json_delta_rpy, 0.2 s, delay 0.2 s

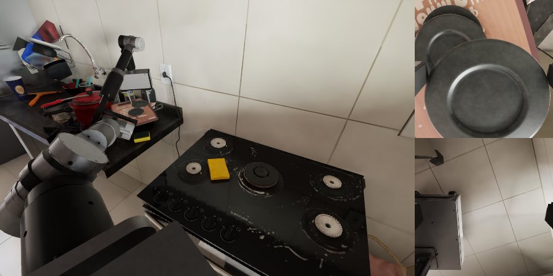R 463 -415 104, 4 1 -100, 1 -100 -1, 82. L 438 1012 212, 14 19 -97, 87 -50 2, 77. Base. Head 51 34. Camera 112 57 623, 52 64 -56, 78 -63 1

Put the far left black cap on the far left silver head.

{"left": {"position": {"x": 15.0, "y": -55.3, "z": -3.0}, "rotation": {"roll": 0.0, "pitch": 0.0, "yaw": -5.3}, "grip": 0.78}}
